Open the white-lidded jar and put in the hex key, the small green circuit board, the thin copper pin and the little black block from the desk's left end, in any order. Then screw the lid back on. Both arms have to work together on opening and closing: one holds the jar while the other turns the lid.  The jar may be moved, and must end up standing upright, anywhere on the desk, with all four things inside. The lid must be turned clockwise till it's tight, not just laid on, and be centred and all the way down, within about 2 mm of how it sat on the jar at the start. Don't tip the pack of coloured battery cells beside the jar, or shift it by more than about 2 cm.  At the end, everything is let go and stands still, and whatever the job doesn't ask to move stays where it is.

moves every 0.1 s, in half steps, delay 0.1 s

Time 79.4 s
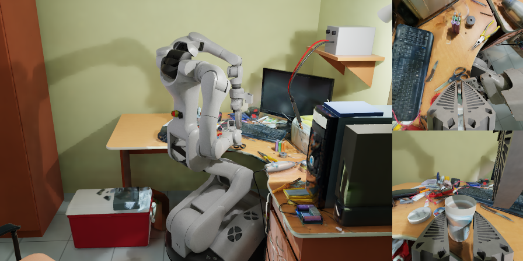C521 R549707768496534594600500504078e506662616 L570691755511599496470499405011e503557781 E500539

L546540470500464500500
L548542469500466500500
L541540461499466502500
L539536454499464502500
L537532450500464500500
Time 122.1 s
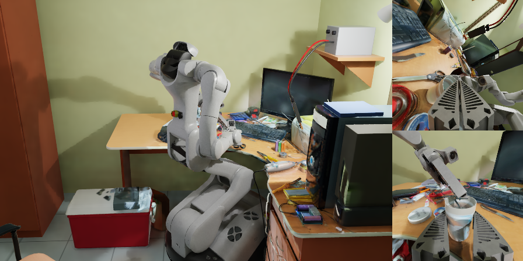C521 R549707768496534594600500504077e506662616 L551690760558534426478419446002e447600797 E500539

hold
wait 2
L500502500500500500512
L500500500500500500512
L500500500499500502509
hold
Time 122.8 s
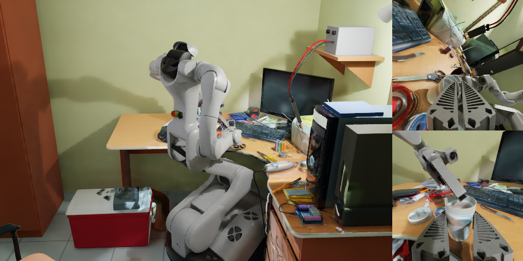C521 R549707768496534594600500504077e506662616 L551690760558534426478419446013e447601797 E500539

hold
hold
hold
hold
hold
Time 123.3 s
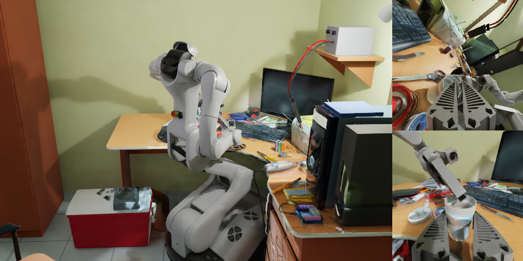C521 R549707768496534594600500504077e506662616 L551690760558534426478418446013e446600797 E500539

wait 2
L492470504
L481440508
L484442508
L489460507
L495480503
